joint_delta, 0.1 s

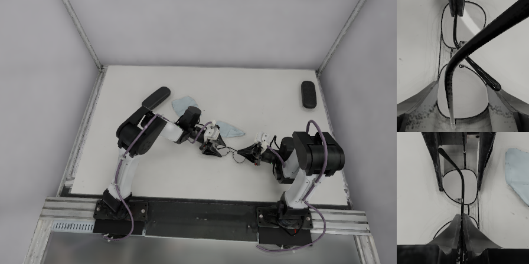R joints 1 103 9 74 -69 -18, 247 -149 53, 34 93 -13, 94 -34 0, 3. L joints -36 128 62 29 69 36, 270 -75 18, -34 -91 -24, -94 35 -2, 50. Camera -182 -12 960, 49 4 -87, 5 -100 -2

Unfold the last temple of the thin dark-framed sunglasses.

R499504497495514506514 L504504500484506498457
